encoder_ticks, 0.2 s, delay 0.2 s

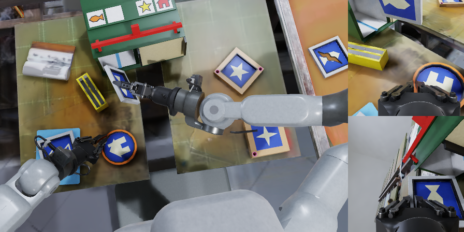R joints 27 40 -84 120 154 16 -4, 473 103 175, 49 84 -23, 14 -34 -93, 13. L joints -36 -3 101 -127 -61 20 4, 360 177 14, 45 -55 -70, -77 -64 0, 9. Camera 112 5 1153, 24 -4 -97, -18 -98 0
2355,2501,1092,3409,3796,2230,2004,13,1643,2020,3193,600,1354,2272,2095,9

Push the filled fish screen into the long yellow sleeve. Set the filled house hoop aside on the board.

2186,2630,1245,3229,3882,2111,1883,0,1643,2020,3195,600,1354,2272,2093,0
